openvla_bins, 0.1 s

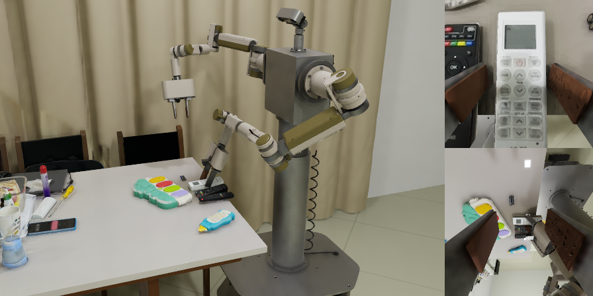R -193 -154 2161, 11 99 4, 94 -12 32, 50. L -74 148 2050, -40 90 17, -33 -32 89, 67. Camera 871, 0 -94 -34

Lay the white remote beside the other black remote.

128 128 128 128 128 128 151 130 113 117 128 128 128 198
